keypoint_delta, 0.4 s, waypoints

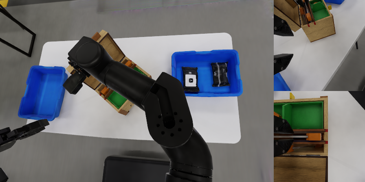R -236 652 223, -1 100 0, -75 0 66, 12. L -475 567 21, 38 84 40, -77 52 -36, 39. Camera 855, -17 96 24, 99 17 0

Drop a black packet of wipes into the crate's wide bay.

R501480500495500505502500499 L500500500504498501497503498
